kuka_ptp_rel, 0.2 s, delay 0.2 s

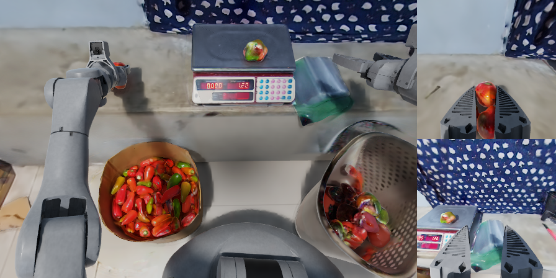R joints -6 -51 -25 -111 100 -55 -52, 719 -221 685, 85 11 -52, 12 -99 -2, 101. L joints 3 32 14 -55 -31 49 3, 815 499 505, 76 19 -62, 19 -98 -7, 58. Base. Camera 237 140 1117, 46 3 -89, 6 -100 0

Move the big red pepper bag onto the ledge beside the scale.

R: GRIP(102.2)
L: PTP_REL {A1 0.11, A2 -0.07, A3 0.16, A4 0.69, A5 0.16, A6 -0.76, A7 -0.27}
L: GRIP(51.4)
